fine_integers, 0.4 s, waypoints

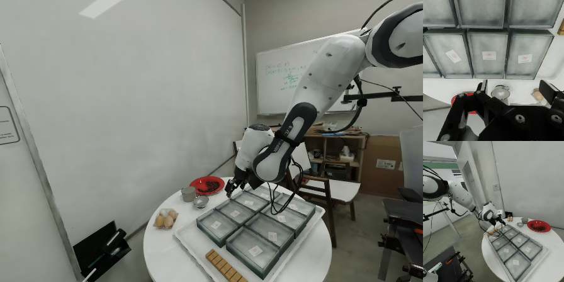R 718 -45 206, 38 -11 -92, 28 96 0, 88. Camera 400 572 628, 55 -80 -24, -83 -55 -9
71838,-4501,20645,3820,27089,-825,8780

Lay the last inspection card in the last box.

done
